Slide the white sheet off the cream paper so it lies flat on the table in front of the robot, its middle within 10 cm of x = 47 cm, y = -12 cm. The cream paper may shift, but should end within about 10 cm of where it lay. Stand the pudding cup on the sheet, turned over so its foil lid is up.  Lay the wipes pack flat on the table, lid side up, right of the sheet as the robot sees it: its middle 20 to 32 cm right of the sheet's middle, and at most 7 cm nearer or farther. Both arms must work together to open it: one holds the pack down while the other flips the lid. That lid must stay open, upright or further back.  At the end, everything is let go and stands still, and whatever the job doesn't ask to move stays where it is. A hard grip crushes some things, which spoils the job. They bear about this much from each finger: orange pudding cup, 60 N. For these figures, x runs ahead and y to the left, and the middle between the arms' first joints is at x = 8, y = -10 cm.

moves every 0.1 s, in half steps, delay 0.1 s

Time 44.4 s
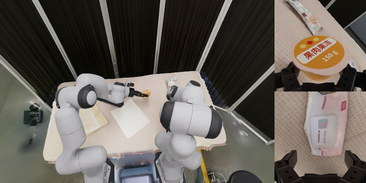C556 R569775380482596480582504443079e546634312 L512775428590543509537436432061e421660353

R513532507497496494500 L430486435534512499490
R513526509498496496500 L433486440532510499490
R515522509500494496500 L431488439534510499490
R515520509500494496500 L429490439536512499490
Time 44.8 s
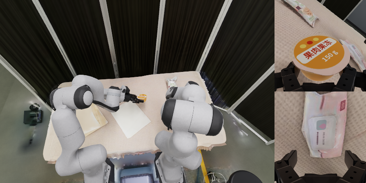C556 R569777380483596479582502442079e548634314 L503778419590542508532449420061e417658350

R513520507498494496500 L433488444534510499490
R509518507498494498500 L431490441534510499490
R505514507 L429492441534512499490
R503508508 L435492446532510499490
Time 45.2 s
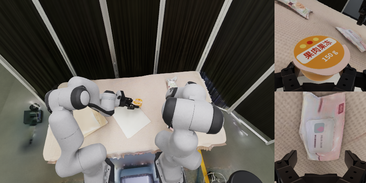C556 R571779380486597478583500444079e549634316 L494782410590542508525463410061e414656348

R501502506 L431494443534510499490
R502498504 L429496439536512501490
R500496500 L435494444534512501490
R500496498 L435496444532512501490
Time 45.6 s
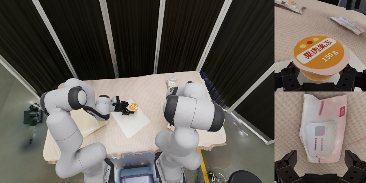C556 R571780381485596478584500445079e550634318 L486786403590542509520477405061e411655346

R500496496 L440496448530512501490
R500496496 L446494455526510498490
R500496496 L463486470518506498490
R500496496 L472490479514504497490
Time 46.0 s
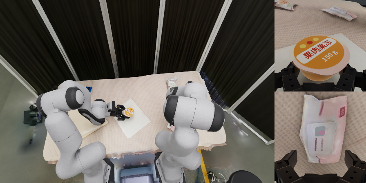C556 R571780381485597478584500445079e550634318 L477790394590542509513493401061e407655345

R500496496 L479494486512502497490
R500496496 L481498488510502497490
R500496496 L485496493508502497490
R500496496 L488500497504500496490
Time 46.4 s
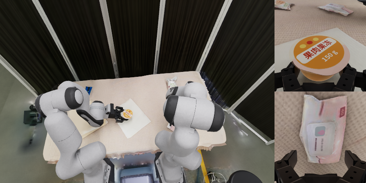C556 R571780381485597478584500445079e550634318 L474792391590543509510498401061e406655345

R498498496 L492500501
R498498496 L494502503
R498500496 L493504507
R498500496 L493504509
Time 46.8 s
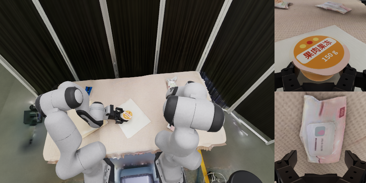C556 R571779381486597478584500445079e550634318 L474794389590542508510499400061e405657346

R498500496 L493504511
L491504511
L491502511
L491502511
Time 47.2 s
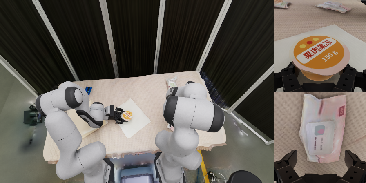C556 R571779381486596478584500445079e550634317 L474795389591542508509499400061e405657347

L491502511
L491502511
L491502511
L491502511
L491502511
R500508502 L491500511502496498523
R500518502 L491500511502496498523
R500538502 L491500511502496498523
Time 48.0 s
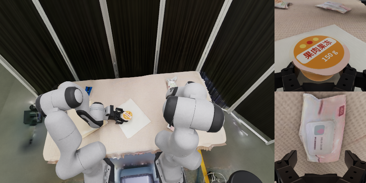C556 R571779381486596478584500445079e550634318 L474795389591542508509499400065e404658347

R500556504 L491500513502496498516
R499568506 L481496510502496498507
R499574508 L473494508
R499568508 L452486500500500500500
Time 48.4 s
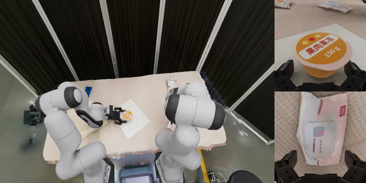C556 R571784380486597478584500446079e552635321 L472796390591541510511500401084e403658347

R501562510 L436476494
R503548510 L436448492497500506500
R503538512 L442420493497500512500
R505528514 L465418491495500514500
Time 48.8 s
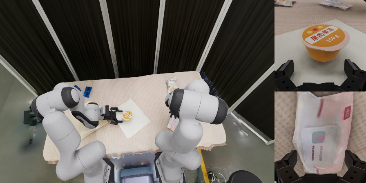C556 R571791379486596477584500446079e557637327 L464795391590542510511501401084e401657345

R505522516 L495402488494500518500
R505518516 L518396484492500521500
R505516516 L526412480492502519500
R505514516 L548430484492500517500
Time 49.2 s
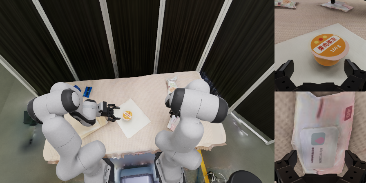C556 R571792379486596477584500446079e558637328 L460786393588547511511502401084e405649337

R505514516 L565448490492498517500
R503514514502502500460 L583468496493496515495
R501512510500502500460 L592482500495496516495
R500508504500502500460 L572490499495496514500
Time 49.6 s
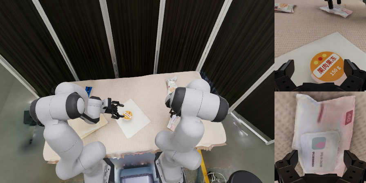C556 R571793381486597478584500445071e559638329 L471777393585552509509501400081e415643329

R500502502500500500460 L570492504495496514500
R498500500500500500460 L571492515495494514500
R498500498500500500460 L559492515495494512500
R498492498500502500460 L571492517495494510500
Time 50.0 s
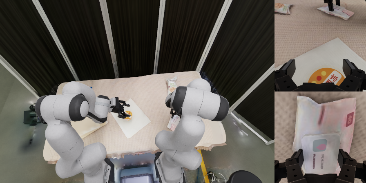C556 R571794381486597478583500445055e560638330 L482777394583556508508501400079e420642329

R498484498500502500460 L579494517495494510500
R498482498 L565498516495494508500
R492468503500510500490 L575500517495494510494
R487454507500516500490 L581500519495494510494
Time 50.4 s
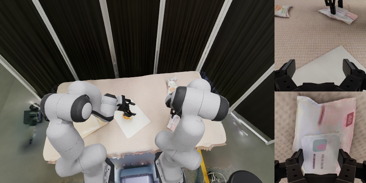C556 R571794381486597478583500444055e560638330 L492776396581558507508501400078e423643330

R485452507500516500490 L569500516495494508500
R470452515500524500490 L577498517495494508500
R454454524500532500490 L583500520495494508500
R454462520500528502490 L567500518495494508500
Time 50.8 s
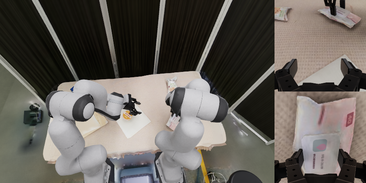C556 R570791384484597480577500436055e558637329 L502776399579561507508501400073e426644333

R443468529500534502490 L573504517495494508500
R434474536498542502490 L577508517495492508500
R424478545498550502490 L577518515495492506500
R417480553500552502490 L575526513495492506500
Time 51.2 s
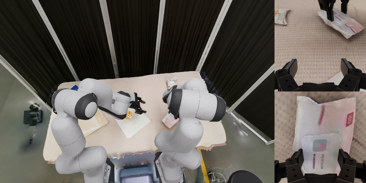C556 R563789389481597484564500423055e556637328 L512777401577563507508501400073e429647338

R416486557500554502490 L567534510496494504500e530536545
R418490559502556502490 L561538510496494502500
R442494543502540502490 L543528510498494502500
R446498539502538502490 L537526509
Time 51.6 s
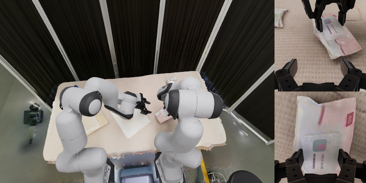C556 R553787395478597488544499410055e554637329 L521780402577564507509500400073e432651343

R451500536500536502490 L531522511
R457498532500532502490 L527518509
R459506528502530504490 L526514506
R466512525502528504490 L522510506
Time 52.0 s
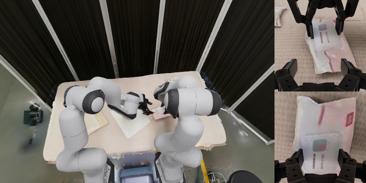C556 R546788401476597493525499403055e553638332 L526785402577563507510499400073e434656348

R472514518502524502490 L518506506
R481514512502516502490 L512502503
R485514509502512502490 L510498503
R487512509502508502490 L506496503
